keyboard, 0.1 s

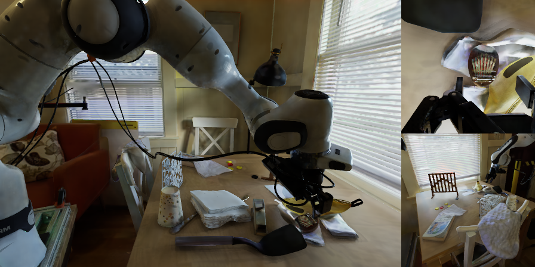R 314 331 521, 22 95 24, -25 -19 95, 67. Camera 424, 0 21 98, 100 -1 0

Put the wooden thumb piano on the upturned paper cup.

> d2 f9 w2
